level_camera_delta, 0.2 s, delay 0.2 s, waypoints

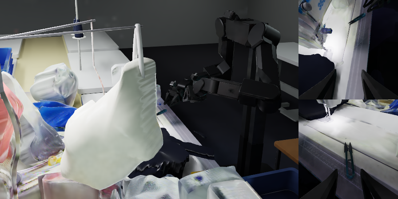R 115 815 2168, -61 42 -67, -75 -3 66, 40. L 202 668 1837, -47 68 56, 88 26 40, 44. Camera 859, 0 34 94, 100 0 0

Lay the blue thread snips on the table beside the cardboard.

R502501500499501499501 L500500500501499500501
